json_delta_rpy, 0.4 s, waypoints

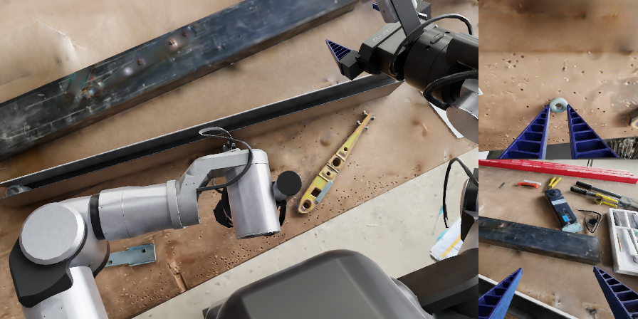R 446 -319 228, 81 20 -55, 27 -96 4, 103. L 230 -38 12, 1 1 -100, -9 -100 -1, 26. Camera 189 -1 891, 17 -7 -98, -38 -92 0

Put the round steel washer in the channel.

{"left": {"position": {"x": 0.4, "y": -0.2, "z": 79.2}, "grip": 0.00}}
